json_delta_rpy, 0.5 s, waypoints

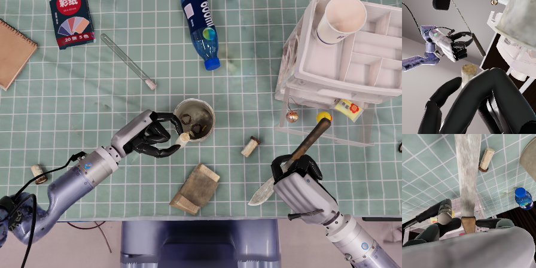R 370 -212 168, 66 -8 -74, 35 91 22, 22, tips 2 96 116, -12 117 143, -13 78 80, -33 85 79, -50 86 72. L 401 31 167, -13 -98 15, 94 -17 -30, 20, tips 13 95 115, 35 115 141, 29 86 80, 43 86 70, 61 88 61. Camera 347 -27 801, 11 2 -99, 3 -100 -2

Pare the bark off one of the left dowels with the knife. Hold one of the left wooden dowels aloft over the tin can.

{"right": {"position": {"x": -43.7, "y": -73.6, "z": -54.0}, "rotation": {"roll": 7.5, "pitch": 21.2, "yaw": -24.0}, "grip": 0.00, "thumb": {"thumb_x": 0.0, "thumb_y": -0.1, "thumb_z": 0.3}, "index": {"index_x": 0.0, "index_y": -0.3, "index_z": -0.1}}, "left": {"position": {"x": -10.4, "y": -2.9, "z": -6.1}, "rotation": {"roll": 18.5, "pitch": -23.5, "yaw": -12.2}, "grip": 0.00, "thumb": {"thumb_x": 0.1, "thumb_y": -0.1, "thumb_z": 0.3}, "index": {"index_x": 0.0, "index_y": -0.4, "index_z": -0.1}}}
